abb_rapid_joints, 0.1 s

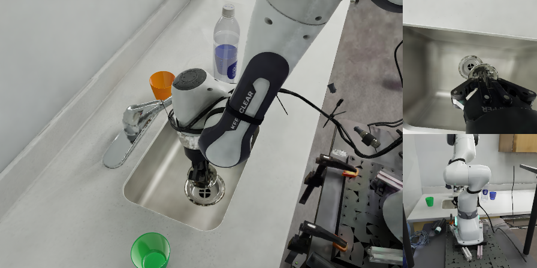R joints -3 36 5 -128 -8 158 3, 500 28 -40, -10 0 -100, -10 99 1, 10. Camera 319 475 733, 24 -58 -77, -92 -39 0
MoveAbsJ [-2.6,36.3,4.6,-127.6,-7.7,158.5,2.9], vmax, fine, tool0;
g_MoveTo 10.3;

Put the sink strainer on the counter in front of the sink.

MoveAbsJ [-4.0,15.5,7.1,-144.0,-5.1,153.7,2.4], vmax, fine, tool0;
g_MoveTo 0.0;
